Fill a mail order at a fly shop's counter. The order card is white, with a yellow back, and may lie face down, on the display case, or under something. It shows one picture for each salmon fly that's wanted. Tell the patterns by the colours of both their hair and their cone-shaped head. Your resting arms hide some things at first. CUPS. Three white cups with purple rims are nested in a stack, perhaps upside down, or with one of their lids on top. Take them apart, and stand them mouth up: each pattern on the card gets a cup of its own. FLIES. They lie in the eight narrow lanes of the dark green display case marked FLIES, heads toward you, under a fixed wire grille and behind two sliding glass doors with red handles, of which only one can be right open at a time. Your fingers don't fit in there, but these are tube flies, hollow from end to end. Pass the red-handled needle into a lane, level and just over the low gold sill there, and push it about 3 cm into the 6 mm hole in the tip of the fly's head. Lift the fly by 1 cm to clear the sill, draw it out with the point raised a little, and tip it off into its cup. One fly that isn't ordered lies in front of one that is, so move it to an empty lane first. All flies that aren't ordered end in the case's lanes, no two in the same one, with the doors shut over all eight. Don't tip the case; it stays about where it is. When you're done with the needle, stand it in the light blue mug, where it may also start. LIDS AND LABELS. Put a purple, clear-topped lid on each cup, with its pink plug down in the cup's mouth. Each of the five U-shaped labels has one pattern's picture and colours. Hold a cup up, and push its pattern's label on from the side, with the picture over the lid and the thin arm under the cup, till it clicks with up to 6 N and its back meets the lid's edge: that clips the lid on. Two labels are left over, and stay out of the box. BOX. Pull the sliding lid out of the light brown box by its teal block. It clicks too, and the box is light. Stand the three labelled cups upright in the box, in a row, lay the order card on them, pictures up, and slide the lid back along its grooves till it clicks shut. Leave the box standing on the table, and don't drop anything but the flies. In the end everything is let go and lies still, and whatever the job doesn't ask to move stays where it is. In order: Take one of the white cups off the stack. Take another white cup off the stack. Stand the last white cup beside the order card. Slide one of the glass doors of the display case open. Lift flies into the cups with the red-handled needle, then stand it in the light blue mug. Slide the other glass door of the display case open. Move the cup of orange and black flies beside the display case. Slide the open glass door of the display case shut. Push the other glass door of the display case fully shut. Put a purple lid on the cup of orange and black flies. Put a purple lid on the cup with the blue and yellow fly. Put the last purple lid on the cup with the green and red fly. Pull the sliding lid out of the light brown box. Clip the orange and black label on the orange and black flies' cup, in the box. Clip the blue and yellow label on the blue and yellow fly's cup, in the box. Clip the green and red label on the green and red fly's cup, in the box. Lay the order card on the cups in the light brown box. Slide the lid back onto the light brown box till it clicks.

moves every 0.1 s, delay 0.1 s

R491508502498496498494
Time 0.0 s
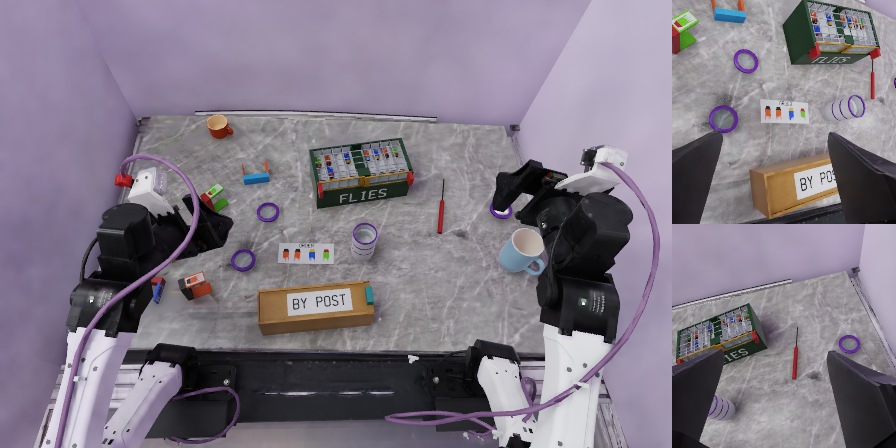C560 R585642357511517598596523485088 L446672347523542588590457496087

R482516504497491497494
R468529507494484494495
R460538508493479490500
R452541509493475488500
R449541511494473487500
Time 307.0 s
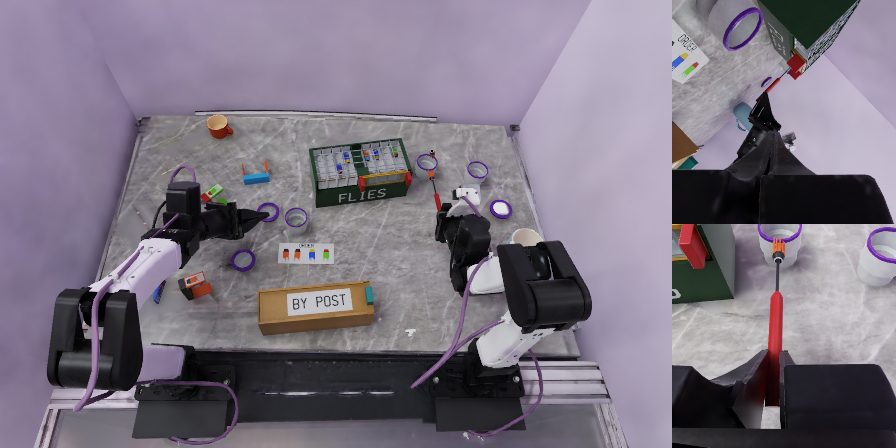C560 R571723391497529596600501503012 L465702373557558558497431572000

R500478516510500501490
R500476515510500501490
R500476515509500501490
R500478514508500501490
R500479514508500501490
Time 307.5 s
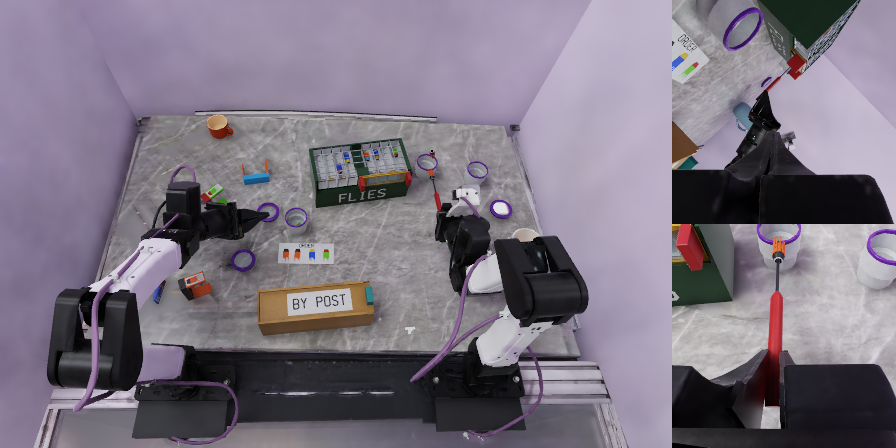C560 R571723392497527596600501503012 L465702373557558558497431572000

R500481512507500501490
R500487507505500501490
R500494502
hold
hold
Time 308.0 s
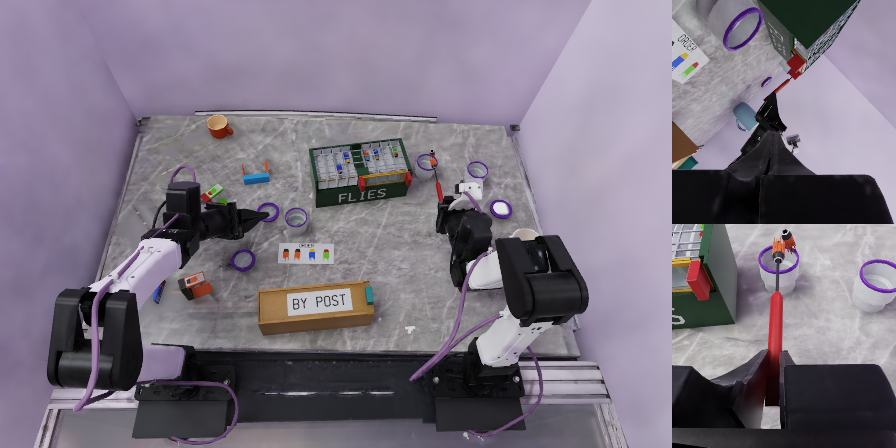C560 R571717395497520598600501503012 L465702373557558558497431572000

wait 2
R500501499498500500490
R499501500496500500490
R499501500494500500490
R498501500493499500490
R498502499493499499490
R498506498491499499490
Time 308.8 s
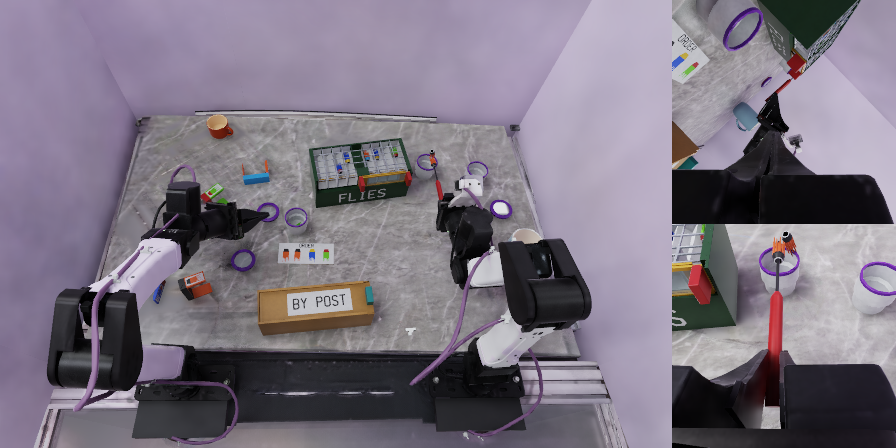C560 R571716396497522597600501503012 L465702373557558558497431572000

R498508497490500499490
R498507498490500499490
R498506498490500499490
R498506497490500499490
R498506496492500499490
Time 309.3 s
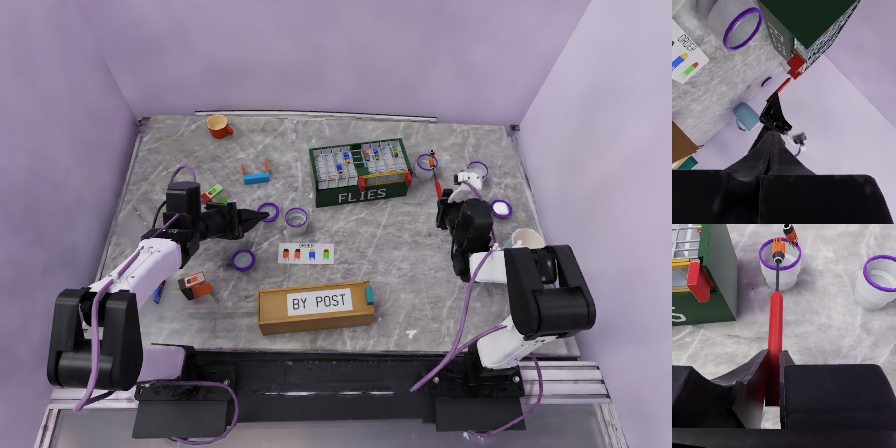C560 R571717397497530595600501503012 L465702373557558558497431572000

R499506496494500500490
R499506496496500500490
R499504497497500500490
R498503498
R498502499
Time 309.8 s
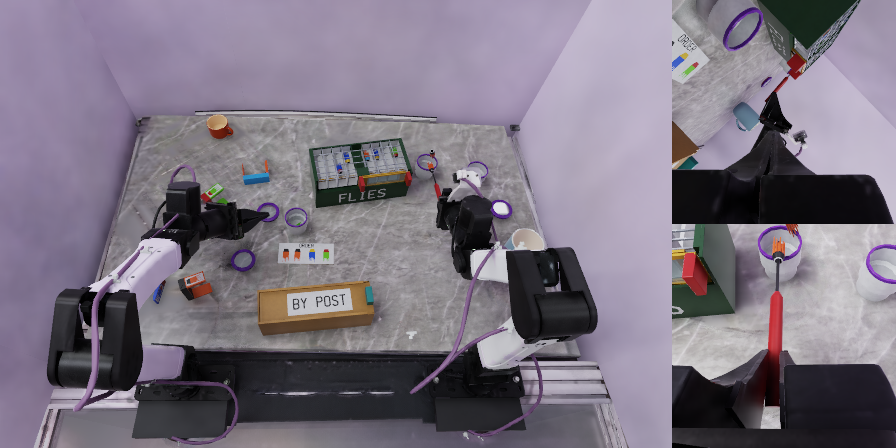C560 R571718396497535594600501503012 L465702373557558558497431572000

R499500500
R500498501
R500498501
R500498501
hold
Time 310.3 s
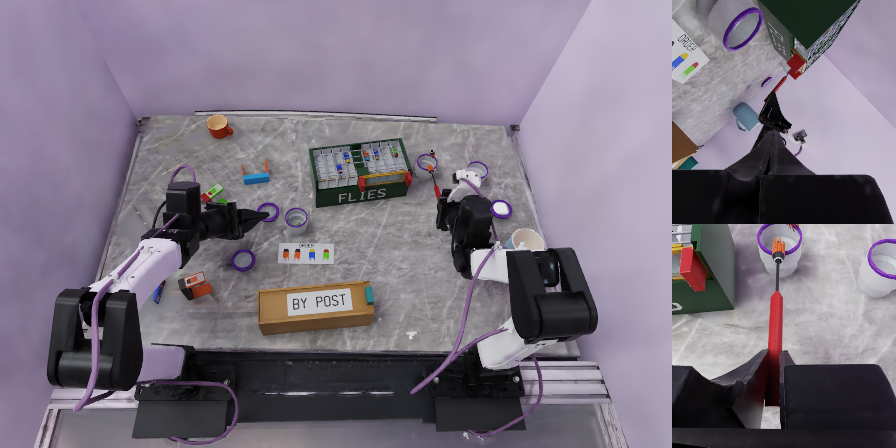C560 R571719396497536593600501503012 L465702373557558558497431572000

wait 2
R500498500499500500490
R499498501
R500497501498500500490
hold
R500501499496500500490
R500502499496500500490
